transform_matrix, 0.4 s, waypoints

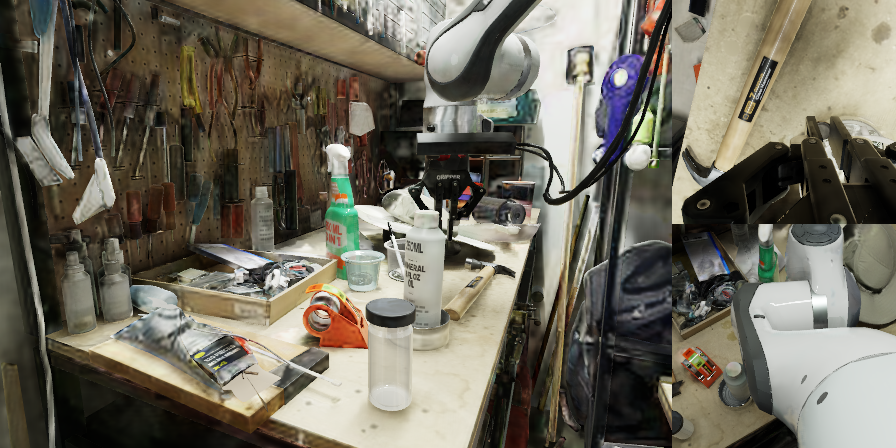R 486 -239 107, 1 -3 -100, 94 35 0, 14. Camera 313 492 264, 46 -87 -18, -88 -47 -2
matrix: -0.346 0.938 0.012 0.486 0.938 0.346 -0.027 -0.239 -0.030 0.002 -1.000 0.107; gripper: 0.014

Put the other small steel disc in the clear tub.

matrix: -0.420 0.907 -0.003 0.556 0.907 0.420 0.002 -0.310 0.003 -0.001 -1.000 0.085; gripper: 0.000
